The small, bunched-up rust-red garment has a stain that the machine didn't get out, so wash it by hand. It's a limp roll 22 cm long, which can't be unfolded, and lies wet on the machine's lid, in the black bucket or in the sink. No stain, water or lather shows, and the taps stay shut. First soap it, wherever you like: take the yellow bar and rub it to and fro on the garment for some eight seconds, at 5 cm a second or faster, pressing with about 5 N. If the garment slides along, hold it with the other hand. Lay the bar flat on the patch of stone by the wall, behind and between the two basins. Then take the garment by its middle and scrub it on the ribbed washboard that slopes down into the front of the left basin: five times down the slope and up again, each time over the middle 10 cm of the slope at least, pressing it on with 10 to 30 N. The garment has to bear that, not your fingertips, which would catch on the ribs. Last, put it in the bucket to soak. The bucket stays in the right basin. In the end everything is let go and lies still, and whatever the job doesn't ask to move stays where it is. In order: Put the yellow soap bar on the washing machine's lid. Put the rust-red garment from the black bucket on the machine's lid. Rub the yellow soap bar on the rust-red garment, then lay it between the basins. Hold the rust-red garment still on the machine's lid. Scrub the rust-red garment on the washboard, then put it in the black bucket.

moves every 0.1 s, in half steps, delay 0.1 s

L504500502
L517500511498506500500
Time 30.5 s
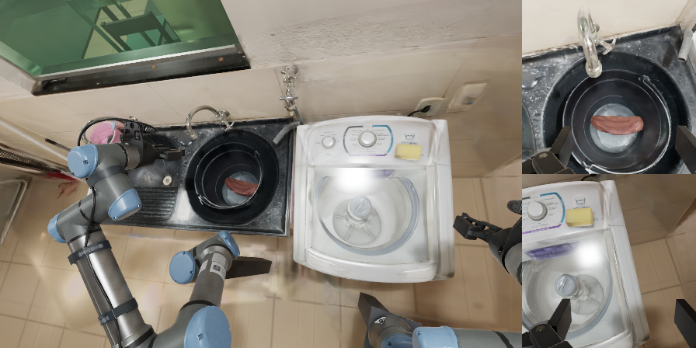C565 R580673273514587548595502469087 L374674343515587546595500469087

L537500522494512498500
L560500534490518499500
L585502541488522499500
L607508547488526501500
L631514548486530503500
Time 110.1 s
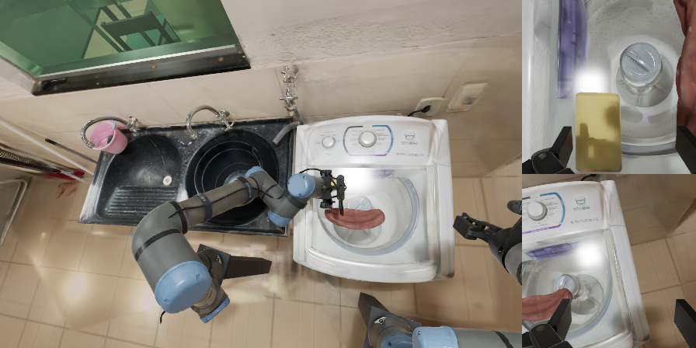C565 R580673273514587548595502469087 L501762320531593518491521403088

L491500515
L491498513500500496500
L493498511
L493498511
L495498510
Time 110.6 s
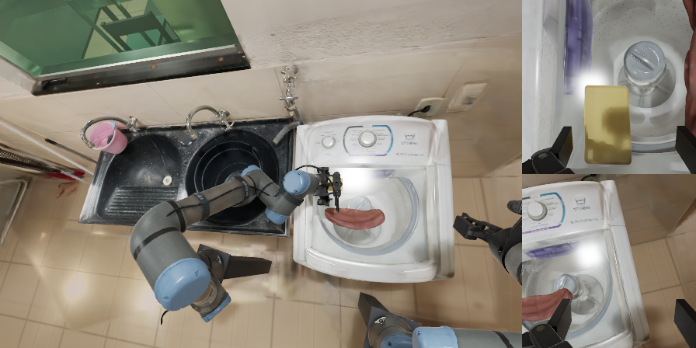C565 R580673273514587548595502469087 L499762323533593517492521403088

L495498508500500498500
L494498506
L494498506
L495498508
L494498506500500498500
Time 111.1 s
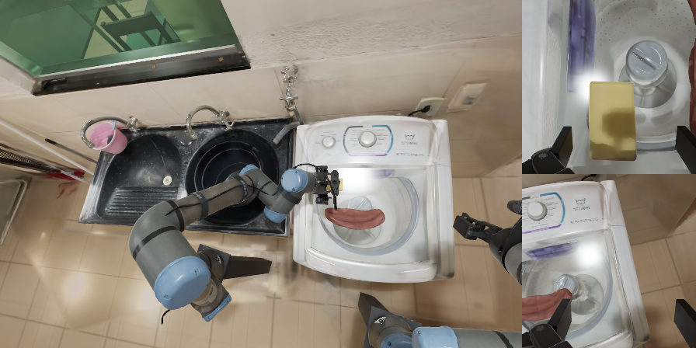C565 R580673273514587548595502469087 L498761324534593517492521403088

L496498506
L496498506
L496498506
L496498506
L496498506500502498500
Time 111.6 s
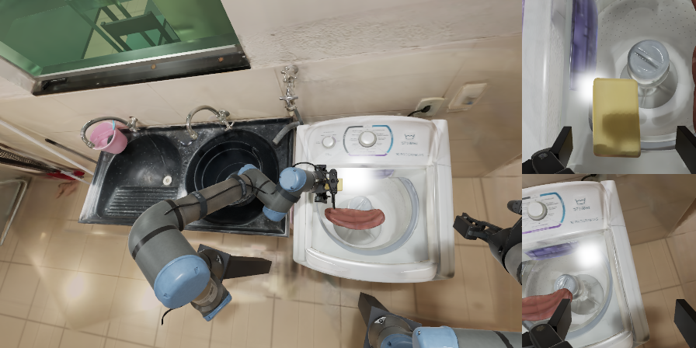C565 R580673273514587548595502469087 L497761325534592517492521403088

L496500506
L496500506
L496498506
L494498506
L496500504
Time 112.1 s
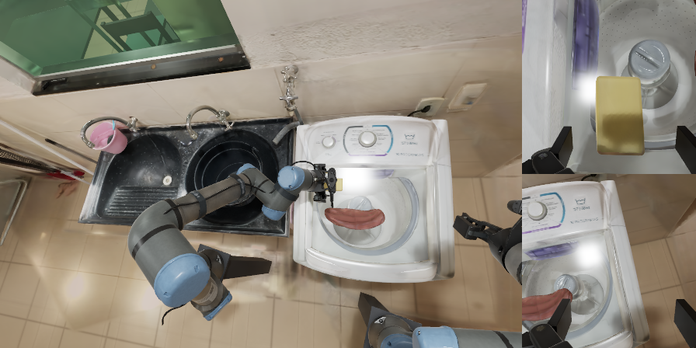C565 R580673273514587548595502469087 L496761326535592517491521403088

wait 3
L502508502
L506518504
L508526505
L510526505
L512524503
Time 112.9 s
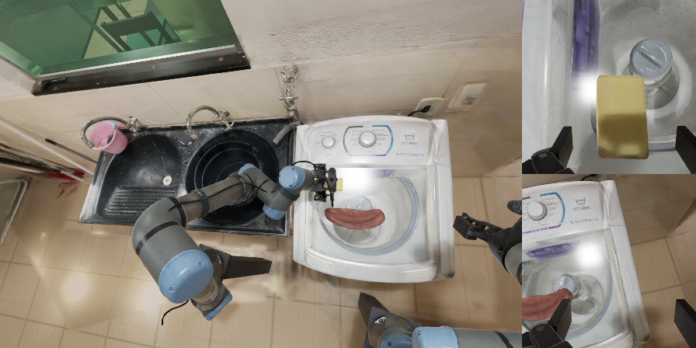C565 R580673273514587548595502469087 L497764327535592517491521403088

L512524503
L512524505
L510526505
L510526503
L510524503
